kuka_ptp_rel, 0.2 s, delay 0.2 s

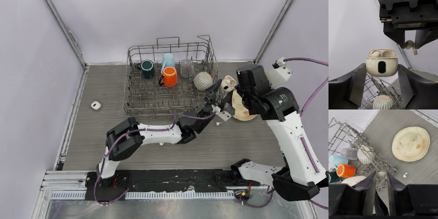R joints 27 66 94 -72 46 63, 263 -285 370, 78 -40 -48, -61 -67 -42, 21. L joints -70 117 81 67 -19 44, 269 -212 355, 58 -65 49, -45 -76 -48, 54. Camera -172 10 941, 51 2 -86, -1 -100 -3

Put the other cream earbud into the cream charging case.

R: PTP_REL {A1 -1.21, A2 -0.27, A3 -0.93, A4 0.89, A5 0.28, A6 -0.28}
R: GRIP(15.3)
L: PTP_REL {A1 -0.90, A2 8.92, A3 10.12, A4 0.99, A5 -0.03, A6 -2.09}
L: GRIP(42.8)
